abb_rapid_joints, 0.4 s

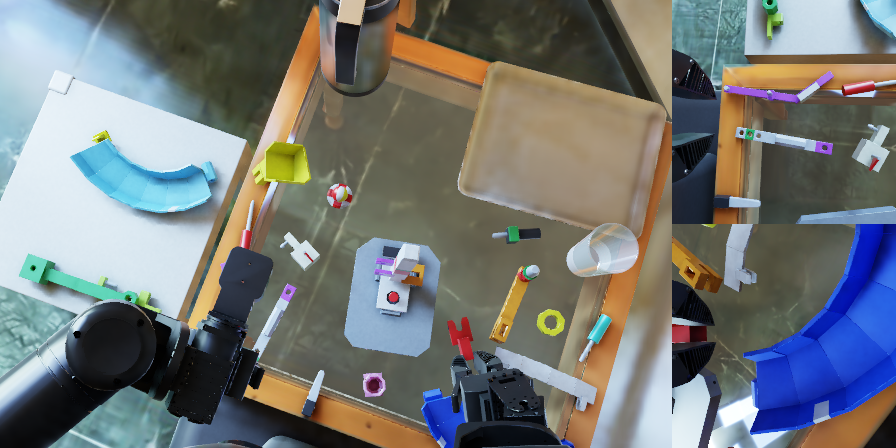R joints 21 -8 15 -98 -163 -46 -18, 232 -159 54, 33 19 -93, -49 87 1, 14. L joints 21 25 -23 -114 85 61 77, 133 149 144, 0 7 -100, -4 -100 -7, 29. Camera 172 16 1086, 18 6 -98, 31 -95 0
T_ROB_R: MoveAbsJ [21.2,-7.5,14.9,-97.8,-163.1,-45.7,-17.6], vmax, fine, tool0;
T_ROB_R: g_MoveTo 13.5;
T_ROB_L: MoveAbsJ [20.7,24.7,-23.2,-114.5,84.6,60.8,76.9], vmax, fine, tool0;
T_ROB_L: g_MoveTo 29.2;

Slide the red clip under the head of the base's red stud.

T_ROB_R: MoveAbsJ [20.7,-7.7,13.9,-97.0,-160.0,-40.9,-20.6], vmax, fine, tool0;
T_ROB_R: g_MoveTo 0.0;
T_ROB_L: g_MoveTo 29.3;
